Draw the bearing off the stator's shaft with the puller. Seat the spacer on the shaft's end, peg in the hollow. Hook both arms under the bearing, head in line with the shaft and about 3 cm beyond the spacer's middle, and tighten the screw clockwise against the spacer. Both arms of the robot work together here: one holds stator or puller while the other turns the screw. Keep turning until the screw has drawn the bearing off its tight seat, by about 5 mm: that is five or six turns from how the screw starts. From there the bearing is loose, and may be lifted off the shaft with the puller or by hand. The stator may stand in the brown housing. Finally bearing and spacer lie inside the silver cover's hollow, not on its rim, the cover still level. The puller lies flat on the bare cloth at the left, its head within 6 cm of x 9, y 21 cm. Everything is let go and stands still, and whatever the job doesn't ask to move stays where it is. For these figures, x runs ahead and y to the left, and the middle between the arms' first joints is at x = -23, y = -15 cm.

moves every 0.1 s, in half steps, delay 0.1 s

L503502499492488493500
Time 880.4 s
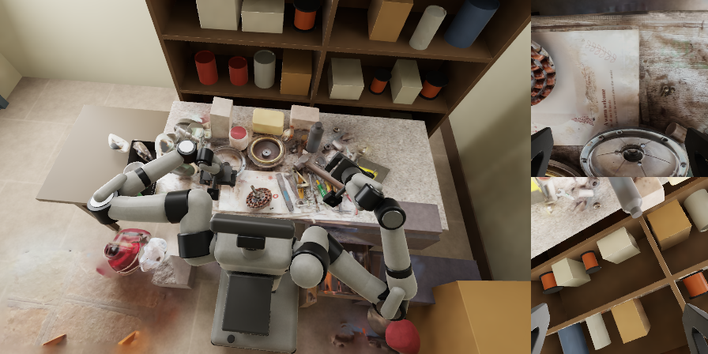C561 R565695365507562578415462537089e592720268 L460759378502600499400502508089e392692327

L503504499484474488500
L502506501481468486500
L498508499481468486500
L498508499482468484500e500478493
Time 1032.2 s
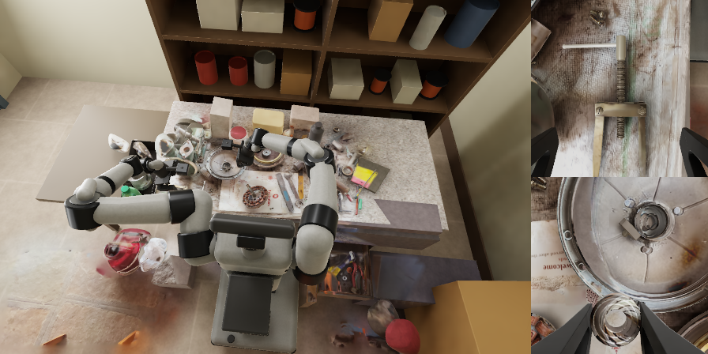C561 R475775414461592499512506599031e543684358 L415770386537593499494502400082e394669315

R468534549514502523490
R478528524510502515490
R487530511
R483532516
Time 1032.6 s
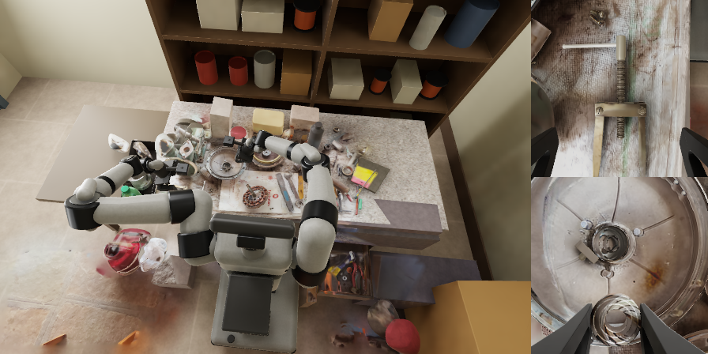C561 R472780423452587507514500599031e541692359 L415770386537593499494502400082e394669315

R481536512
R479536499
R480528497
R485516498
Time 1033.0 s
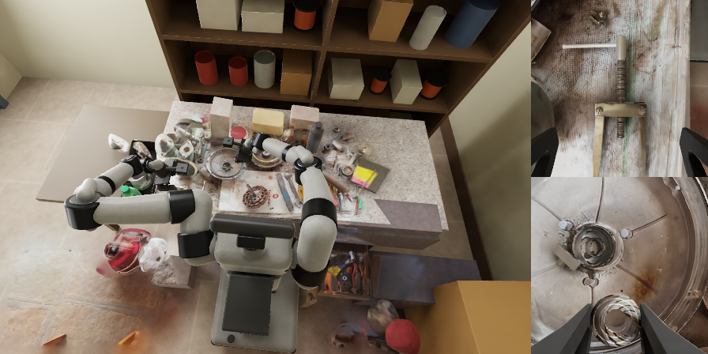C561 R470786426452587507515500599031e536696359 L415770386537593499494502400082e394669315

R488514497
R489514498
R489518498
R488518497
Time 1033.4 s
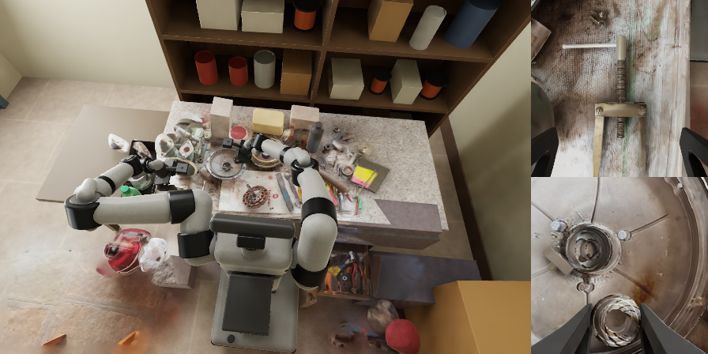C561 R470789426452587507515500599031e534698359 L415770386537593499494502400082e394669315

R486518496
R486516496
R489510495
R491504495
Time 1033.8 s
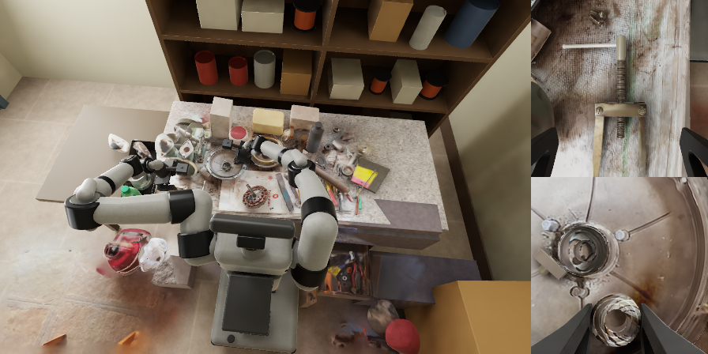C561 R469792427452587507515500599031e532700359 L415770386537593499494502400082e394669315

R491502495
R491502495
R491502495
R491502495
R495502497
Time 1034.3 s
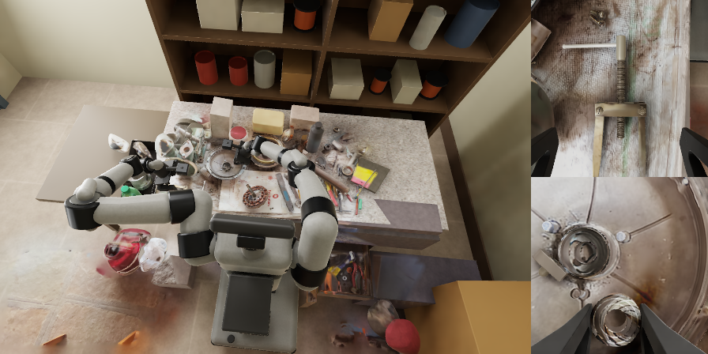C561 R469792427451587507514500599031e532700359 L415770386537593499494502400082e394669315

R497502498
hold
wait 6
R498506499
R498510499
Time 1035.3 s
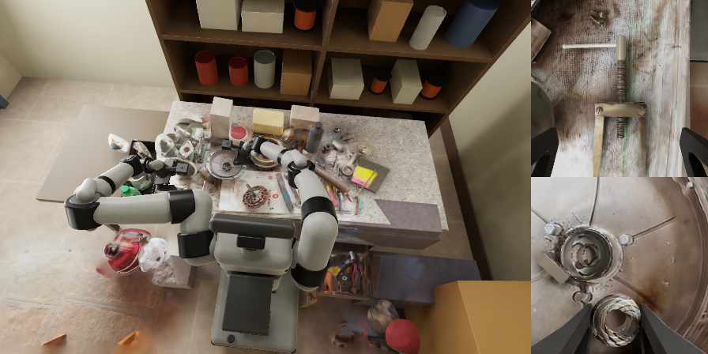C561 R468792426451587507513500599031e531701359 L415770386537593499494502400082e394669315

R498514499
R502514501500498500490
R500510500
R500508500
